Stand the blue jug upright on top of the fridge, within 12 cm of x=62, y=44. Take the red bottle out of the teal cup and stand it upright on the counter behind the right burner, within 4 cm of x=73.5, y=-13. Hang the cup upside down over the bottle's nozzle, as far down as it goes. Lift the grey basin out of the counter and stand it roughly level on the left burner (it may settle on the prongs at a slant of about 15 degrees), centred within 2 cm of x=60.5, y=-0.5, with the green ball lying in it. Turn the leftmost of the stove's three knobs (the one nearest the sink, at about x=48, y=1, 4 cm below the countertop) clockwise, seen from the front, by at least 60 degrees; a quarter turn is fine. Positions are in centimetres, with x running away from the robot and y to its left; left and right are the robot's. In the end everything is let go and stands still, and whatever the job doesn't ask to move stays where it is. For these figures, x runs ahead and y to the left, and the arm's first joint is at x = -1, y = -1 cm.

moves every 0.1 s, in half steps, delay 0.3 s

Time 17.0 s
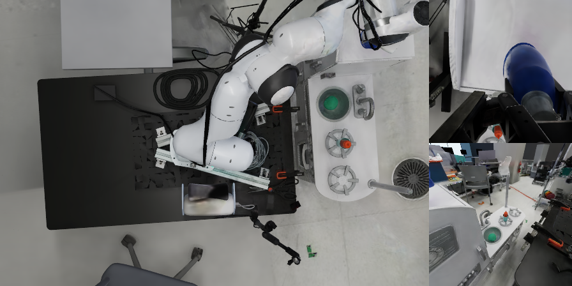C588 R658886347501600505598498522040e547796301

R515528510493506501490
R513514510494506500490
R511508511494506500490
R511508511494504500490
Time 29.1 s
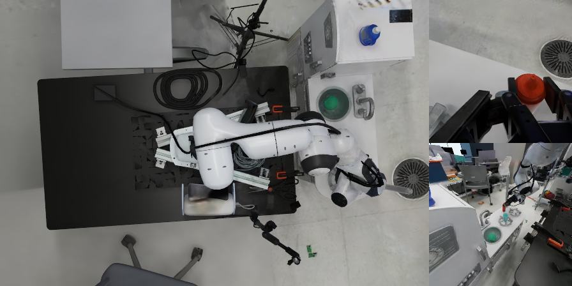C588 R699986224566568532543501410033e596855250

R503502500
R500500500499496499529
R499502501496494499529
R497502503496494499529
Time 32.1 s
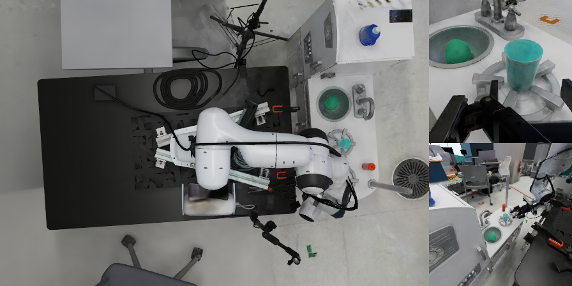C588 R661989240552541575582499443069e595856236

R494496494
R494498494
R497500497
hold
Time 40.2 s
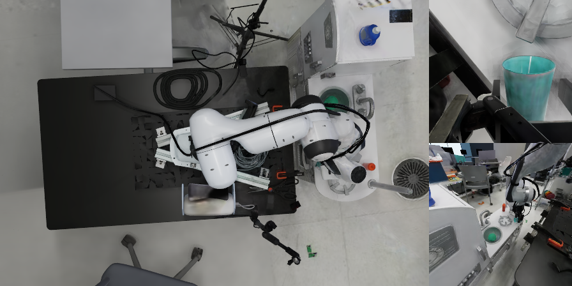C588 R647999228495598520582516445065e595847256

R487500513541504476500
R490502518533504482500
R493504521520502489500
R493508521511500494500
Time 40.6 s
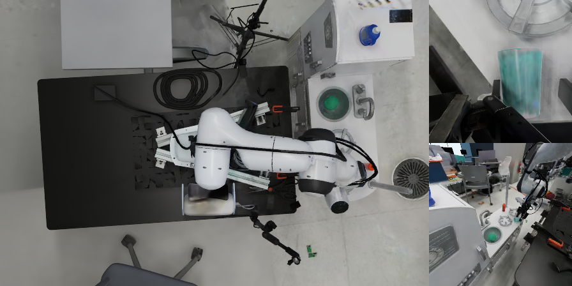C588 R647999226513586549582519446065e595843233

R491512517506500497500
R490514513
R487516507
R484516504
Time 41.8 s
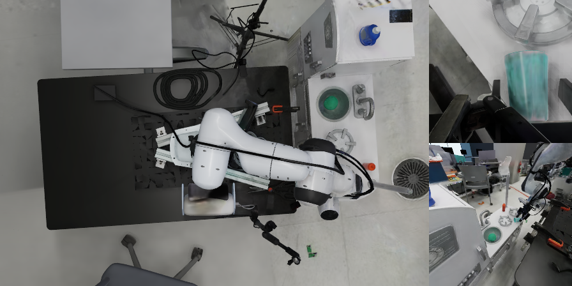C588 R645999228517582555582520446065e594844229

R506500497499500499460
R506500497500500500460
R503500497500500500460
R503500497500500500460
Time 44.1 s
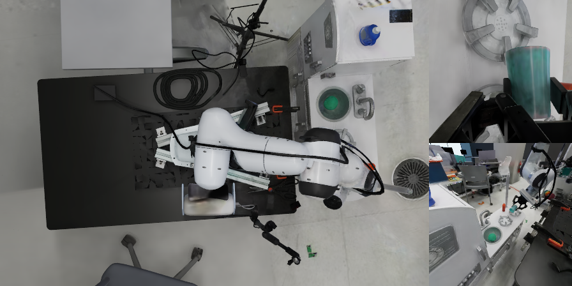C588 R665977226545583534583447519043e592824236

R525460503461452457490
R534456500456444450490
R540452500451436442490
R547448502445428433490
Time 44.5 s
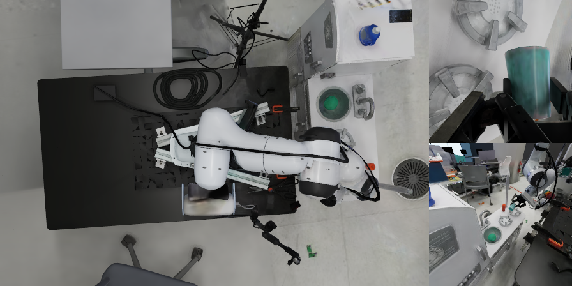C588 R671974226556577531561437548043e592823237

R550452499440424430490
R550462499437424430490
R562480498430424432490
R579498498424428434490
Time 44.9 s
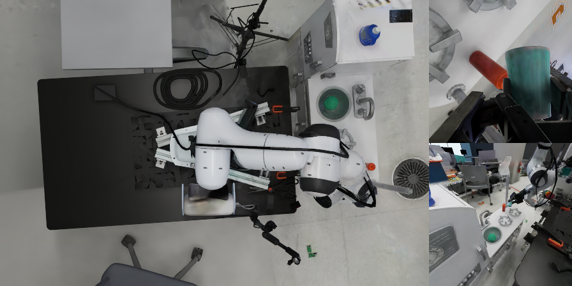C588 R680966225568564535518439577043e592824239

R585514501424438443490
R585526503430446451490
R562542506448462467490
R542552503465476479490
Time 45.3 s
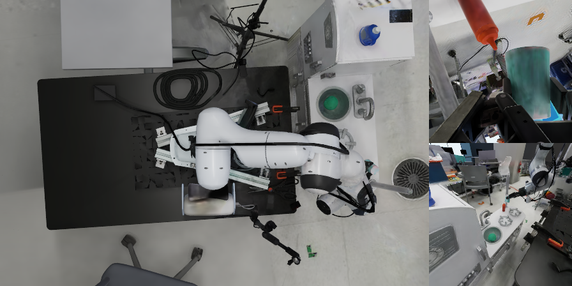C588 R692961224575551541466477591043e594830241

R521546499480486489490
R509534494489494494490
R504520493493498496490
R501510493
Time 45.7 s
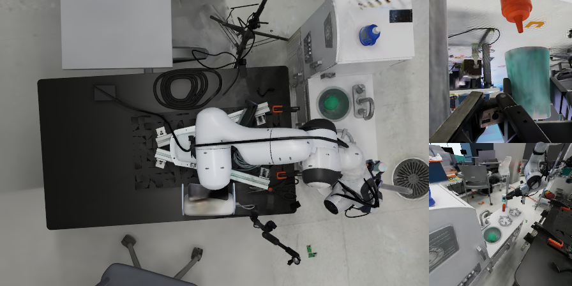C588 R699966226575550542452497588043e596837243

R501506496
R499506496
R497506497
R496506499
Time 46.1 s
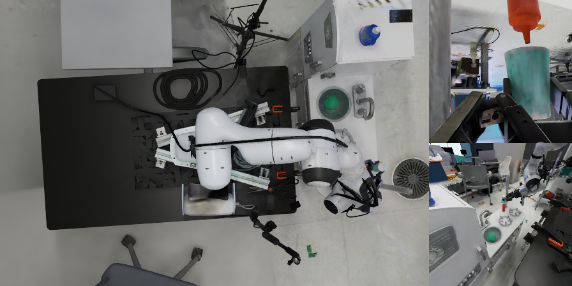C588 R699968225576550542452499588043e596840243

R497504500
hold
hold
hold
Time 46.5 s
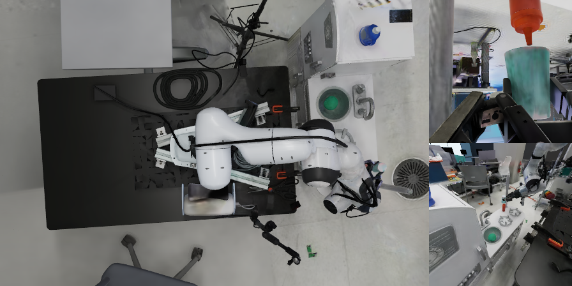C588 R699968225576550542452500588043e596841243

hold
R497510500
R493520499
R493530499
R494536497
R499538499
R501538499
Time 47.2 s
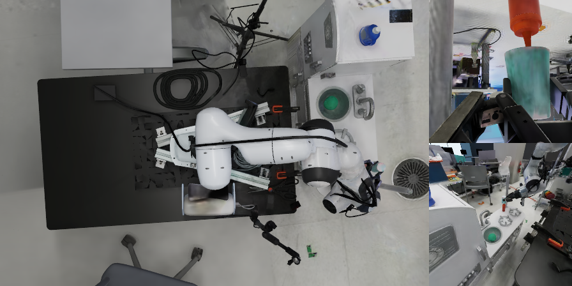C588 R698970225576550541452500588043e596842243

R504540499e501548504
R506542497e500552503
R506546497
R504550499
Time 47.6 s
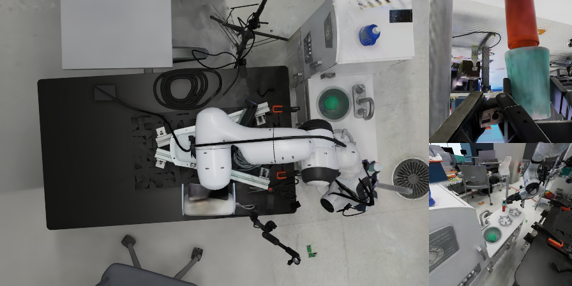C588 R697976225576551541452500588043e596846243

R506546500
R506542497
R507528496
R509516494
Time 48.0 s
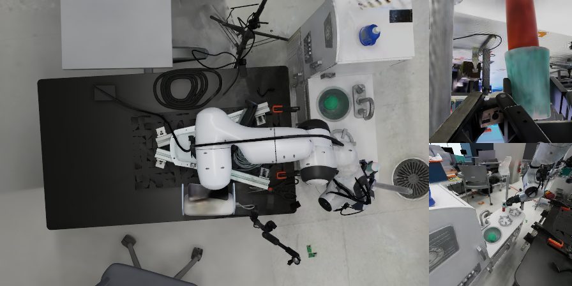C588 R697982225576551541452501588043e596852244

R507508493
R507502493
R506502492504502501521
R503502492504502501521
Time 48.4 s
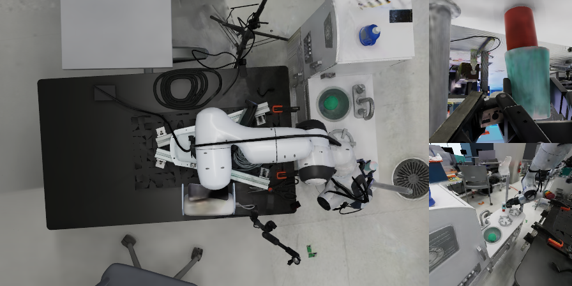C588 R698986225576550541451502587043e596857243

R501502493504502501521
R500502497504500501513
hold
R499502504
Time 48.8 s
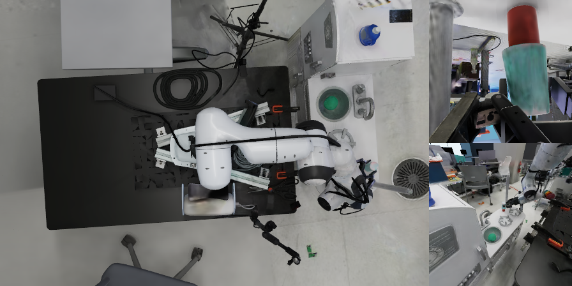C588 R698986224576550541452501588062e596858243

R497500506
R497500506
R497500503
hold
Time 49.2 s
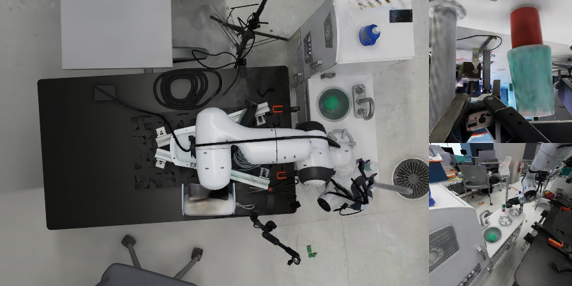C588 R698986224576550541453500588064e596858242

hold
hold
hold
hold
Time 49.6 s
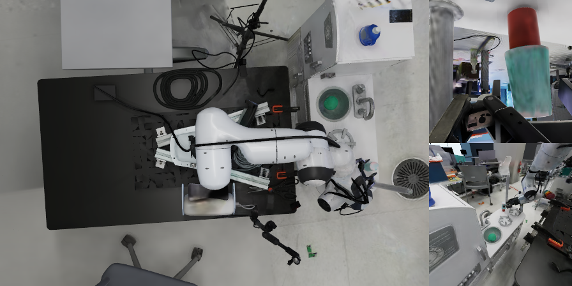C588 R698986224576550542452500588064e596858242

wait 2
R483486491
R465476481
R442460470
R422446461
R411442498506506523500
R402444540512512544500e501372561
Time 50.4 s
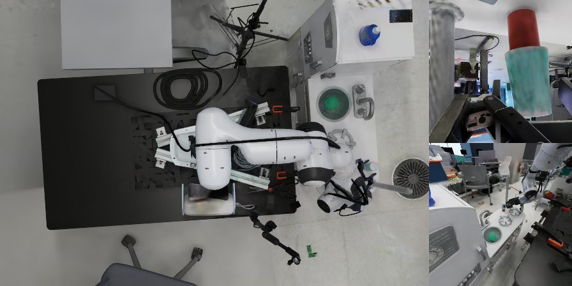C588 R695985222575549543451498587064e596855241

R403454598524516567500e497368588
R406466635528520585500
R409474655528524594500
R410478656528526596500
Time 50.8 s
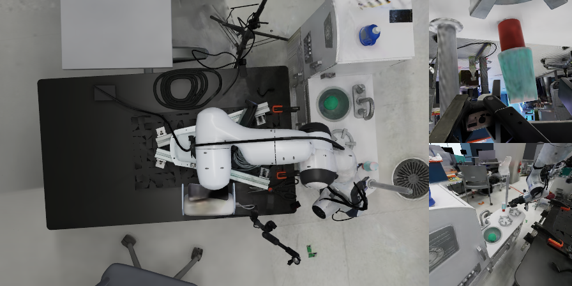C588 R685982223569556546455484588064e596847244

R410486651511532593468
R409494641495534589468
R417502621467532575472
R426506607447528560482
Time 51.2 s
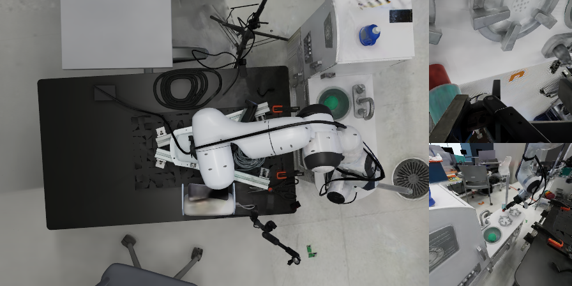C588 R673981251536578551482452586055e594835261

R437510590432522548492
R444514577426518539500
R457534551433516529500
R469558528442512521500
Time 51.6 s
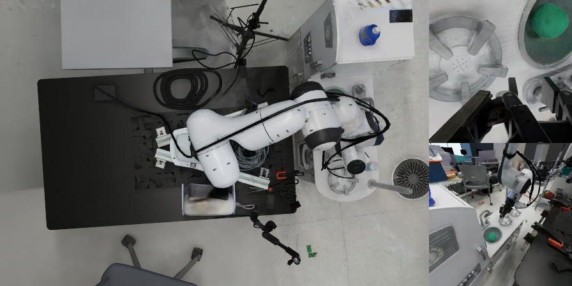C588 R664983268513593534505466594032e588833277

R489566500459510510500
R507568482473506501500
R517546475486504497500
R523522475493502496500
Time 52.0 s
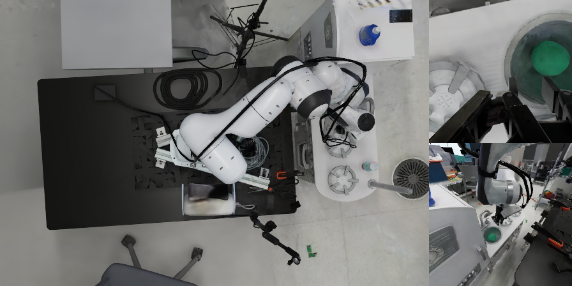C588 R656988280498600506512494599032e580839295

R524504485497502494500
R523494494497502494500
R518492499497502494500
R514492500
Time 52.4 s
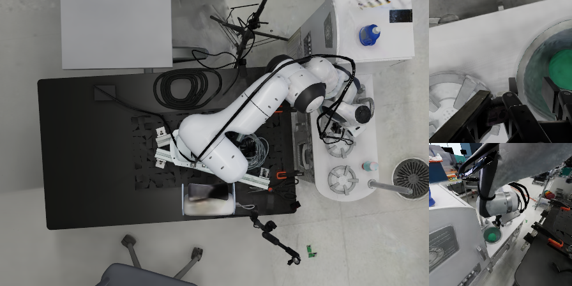C588 R656995277497600501513500599032e579846297

R510494499
R506496497
hold
hold
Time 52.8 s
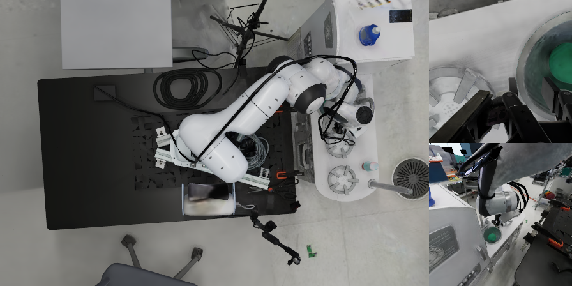C588 R658994277499600501514499599032e579847297

hold
R497502497
R497502497
hold
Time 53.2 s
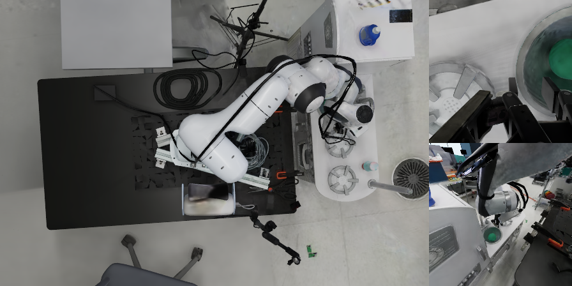C588 R659994277500600500514500599032e579847297

hold
hold
hold
hold
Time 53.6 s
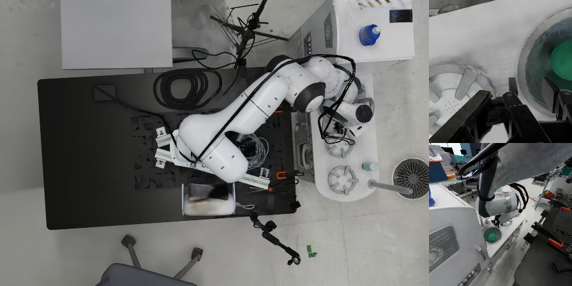C588 R658994276500600499514501599032e579848298

R499516501
R500532500
R501548501
R504560504
R508558509
R511552509
R513542510506502497500e519530473
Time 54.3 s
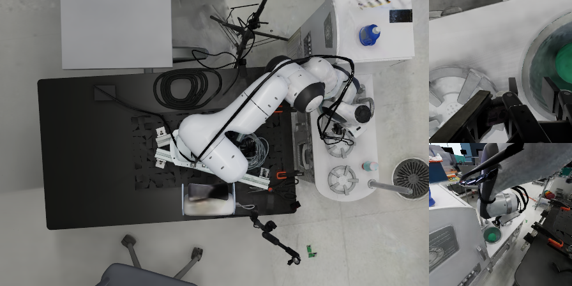C588 R657998275499600498514502599032e579850298

R514532511507502499500e520520472
R514524511507502499500
R514516509506500500500
R514512509
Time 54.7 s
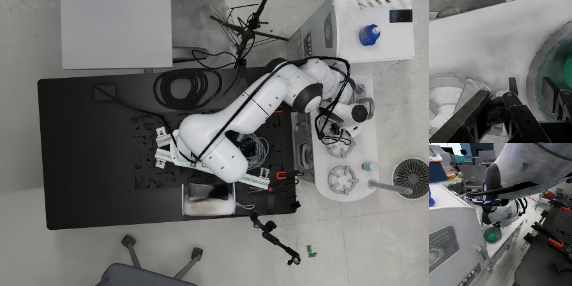C588 R657999275500600497514503599032e579855297

R510512510
R507512510
R506514509
R507512507e517502477
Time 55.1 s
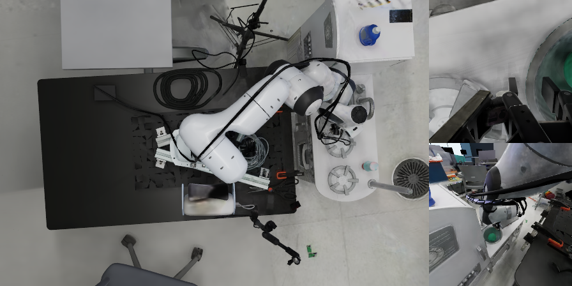C588 R658999275500600498514502599032e580856296

R507510507e517500477
R507510507
R507506507
R507502507
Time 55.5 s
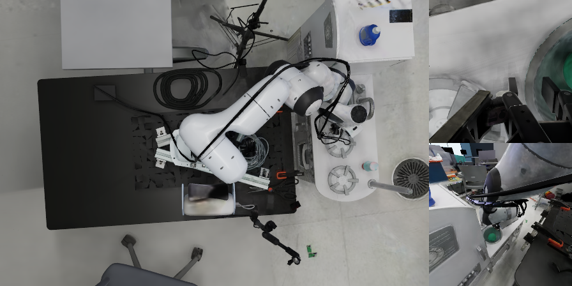C588 R657999275500600498514502599032e580856295

R506500506
R501498504
R499498504
R497498503
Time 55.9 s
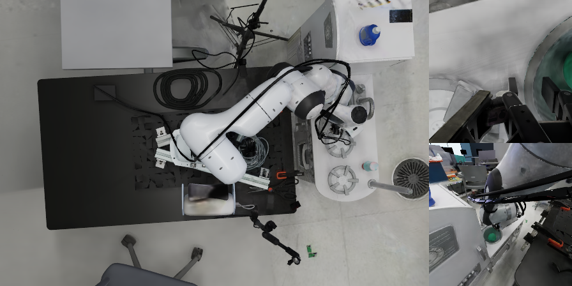C588 R659999276500600499514501599032e581857293

R496496501
R497496500
R499496499
R497496497
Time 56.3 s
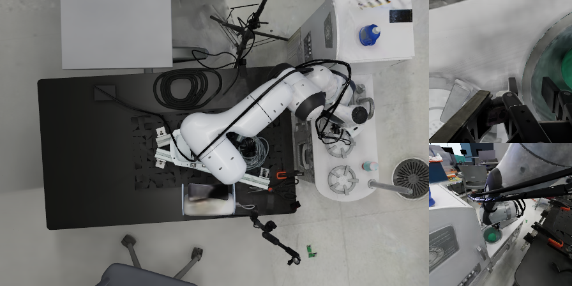C588 R659999276500600500514500599032e582857292

R497496497
R497498497
R497498497500500500468
R496498496500500500468
R496498496500500500472
R496498499500500500482
R497498500500500500489
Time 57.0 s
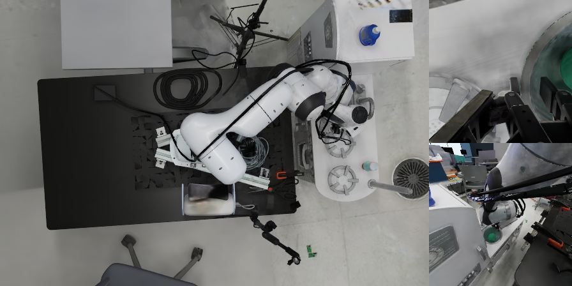C588 R659999277500600500514500599018e582857292

R499498501500500500489
R500498503500500500490
hold
hold
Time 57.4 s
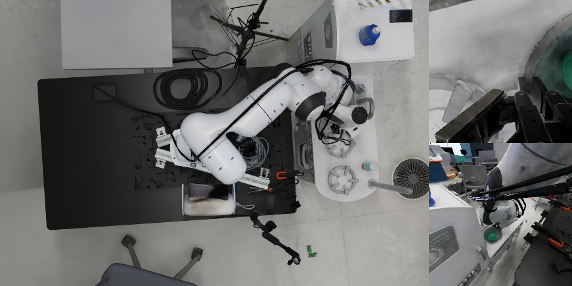C588 R658999276500600500514500599011e582856293

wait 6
R496478499
R493458499
R490428499
R487404499
R484384496
R479372493
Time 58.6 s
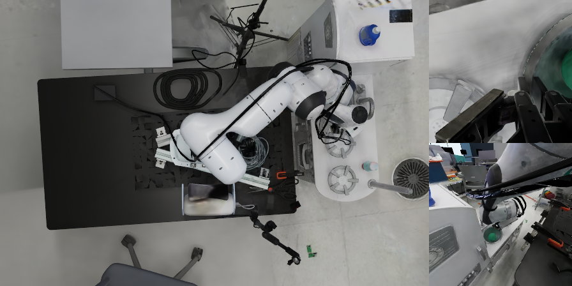C588 R658999277500600500515500599011e581852294

R475376463
R474386436
R477420394
R484450364504496504490
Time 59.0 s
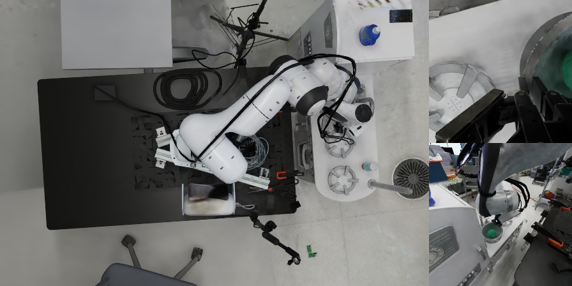C588 R657985275502600499516501599011e580838295

R501474350504496504490
R519488346506496503490
R542494357507498501490
R559496372507496501490
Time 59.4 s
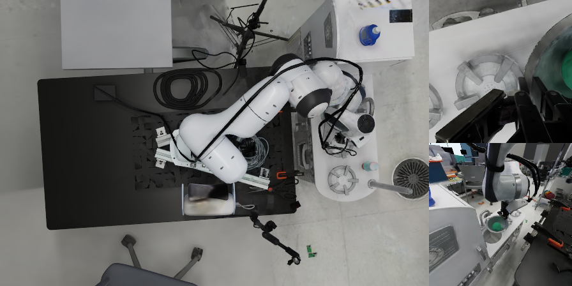C588 R655978255500600497516503599011e581830290

R566504401506496500490
R567514420503494500490
R553530451501492501490
R537542475501492501490e521554473
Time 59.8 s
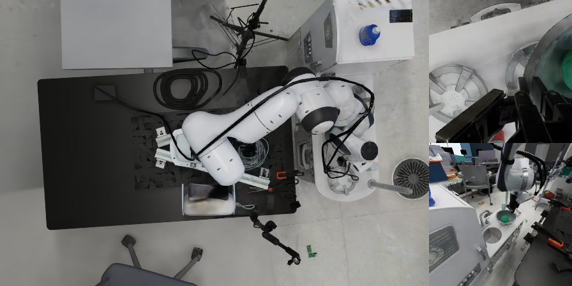C588 R659976236500600499518500598011e587830280

R527542490500492503490
R523538497500492503490
R523532500501492501490
R523526497
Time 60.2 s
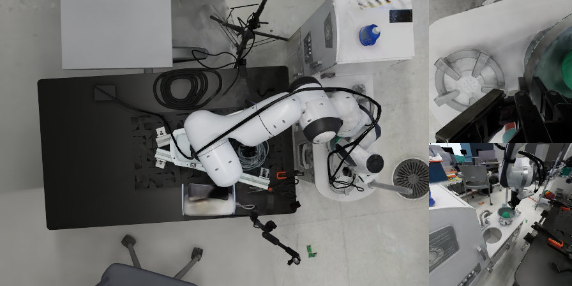C588 R662978231500600500517500598011e589832276

R523522497
R521520496
R521518496
R521518496
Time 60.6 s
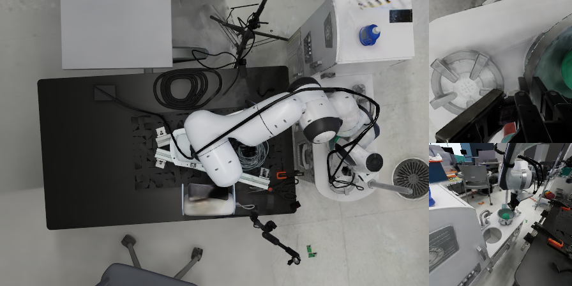C588 R662980232500600499516501599011e590835276

R521518496
R521518496
R518516496
R514512497
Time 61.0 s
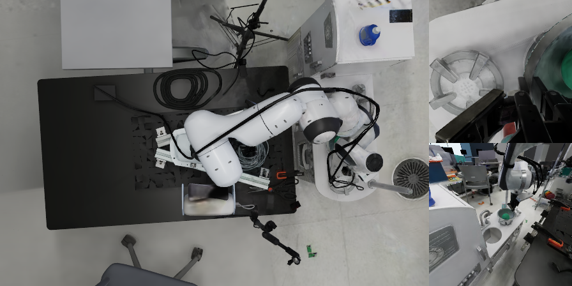C588 R662980232500600500516501599011e590836276

R510508499
R506502503
R501500504500500500523
R499498504500500500523
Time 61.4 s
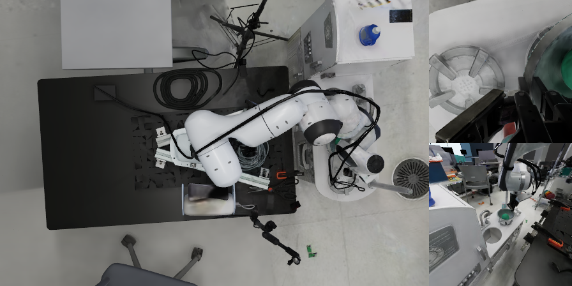C588 R665983231500600500514500599011e591838274

R497498503500502500522
R496498501499502501512
R494498500
R494498500
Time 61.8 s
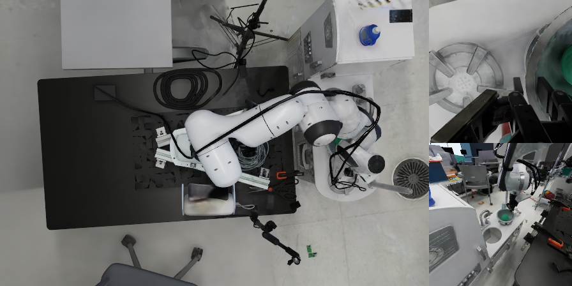C588 R665983231500600501514499599033e591839274

R496498501
R496498501
R496498501
R496498499
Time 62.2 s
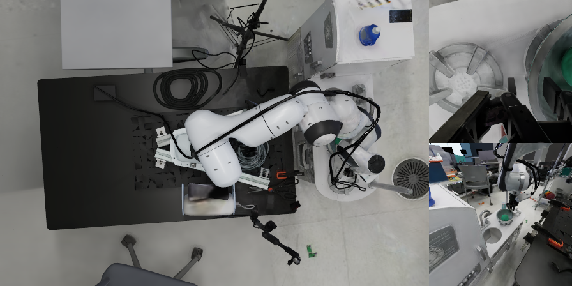C588 R665983231500600501514499599035e591839274

R496498499
R496498496
R496498496
R497498497
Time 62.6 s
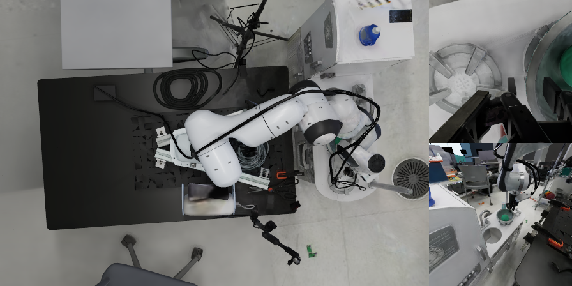C588 R665983232499600500514500599035e591839274

R500496497
R499498499
R500498500
hold
